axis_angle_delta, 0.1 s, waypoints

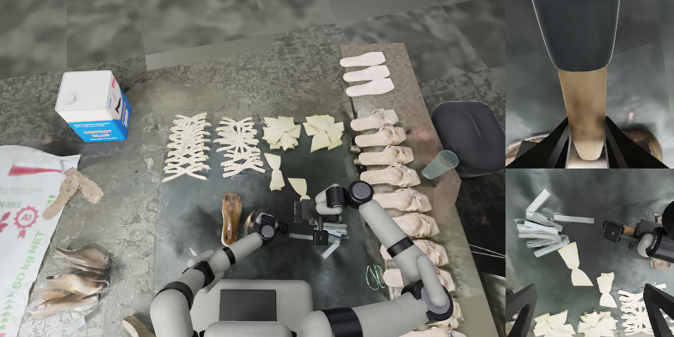R 365 -211 400, -2 2 -100, 2 100 2, 89. L 425 -46 65, 5 17 -98, -97 26 0, 27. Camera 80 7 1387, 43 -2 -90, 0 -100 2

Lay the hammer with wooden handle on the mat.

right position: -0.1 0.0 0.0; rotation: 0.24 -0.22 0.95 0.4
left position: 0.0 0.2 0.2; rotation: -0.37 -0.26 -0.89 0.4; gripper: 0.0
